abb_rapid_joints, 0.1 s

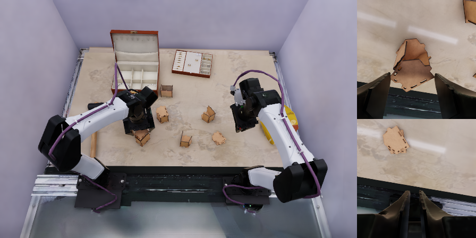R joints 14 69 64 -70 0 -1, 198 -254 158, 23 7 -97, 26 -97 0, 14. L joints -39 84 59 -57 -12 -53, 204 152 89, 23 7 -97, 28 -96 -1, 67. Camera -193 -7 960, 47 0 -88, 3 -100 2
T_ROB_R: MoveAbsJ [13.8,68.9,63.8,-70.2,-0.3,-1.1], vmax, fine, tool0;
T_ROB_R: g_MoveTo 14.1;
T_ROB_L: MoveAbsJ [-38.6,83.8,59.2,-57.2,-11.6,-53.4], vmax, fine, tool0;
T_ROB_L: g_MoveTo 67.3;

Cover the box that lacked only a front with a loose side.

T_ROB_R: g_MoveTo 14.0;
T_ROB_L: MoveAbsJ [-38.6,82.8,56.1,-53.8,-11.7,-52.3], vmax, fine, tool0;
T_ROB_L: g_MoveTo 26.4;
